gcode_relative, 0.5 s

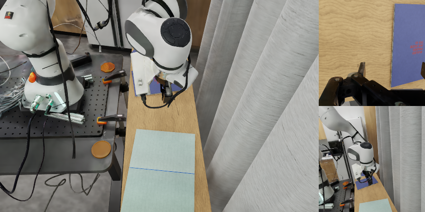R 370 -40 118, -6 36 -93, -12 92 36, 85. Camera 340 -615 748, 2 62 -79, 100 -3 0

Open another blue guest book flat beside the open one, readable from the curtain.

G91 G1 X0.5 Y41.1 Z-0.2 A0.1 B-0.4 C0.5 S84.5
